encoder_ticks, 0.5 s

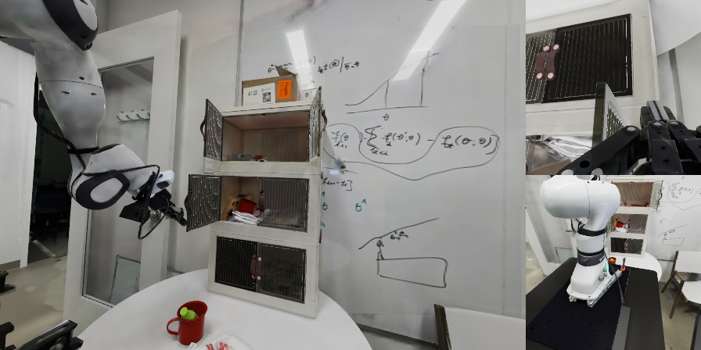R joints 41 53 -10 -116 52 212 -8, 636 177 339, 69 -16 -70, 19 98 -4, 0. Camera 104 -374 514, 91 41 2, 41 -91 4
2513,2646,1936,726,2642,4463,1956,0

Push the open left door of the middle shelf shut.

2403,2619,1979,658,2491,4511,2011,0
